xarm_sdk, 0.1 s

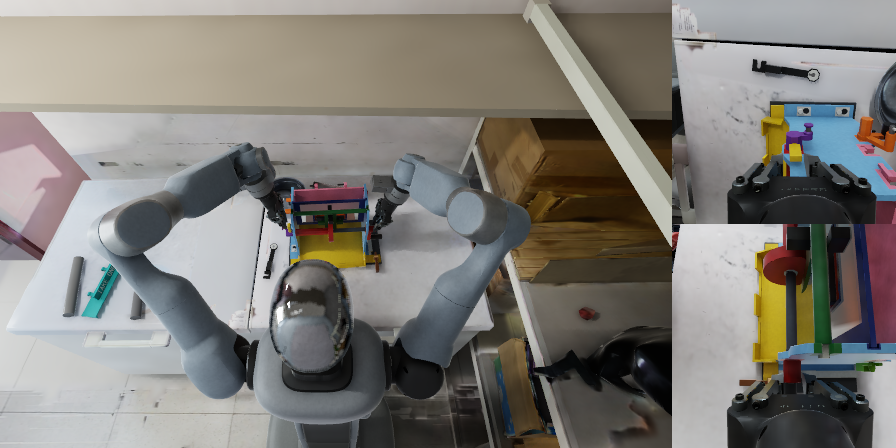R 490 -162 175, 1 26 -97, 100 5 2, 22. L 471 135 226, 0 -24 -97, 100 6 -1, 25. Camera -174 -43 1177, 56 1 -83, 1 -100 -1
right.set_servo_cartesian([490.1, -162.4, 175.5, 178.7, -15.1, 93.0])
right.set_gripper_position(181)
left.set_servo_cartesian([471.5, 134.8, 226.5, -179.3, 13.7, 93.4])
left.set_gripper_position(209)

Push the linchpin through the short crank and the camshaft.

right.set_servo_cartesian([490.1, -162.6, 175.4, 178.7, -15.1, 93.0])
right.set_gripper_position(0)
left.set_servo_cartesian([472.4, 141.8, 250.2, -179.6, 13.9, 93.7])
left.set_gripper_position(217)
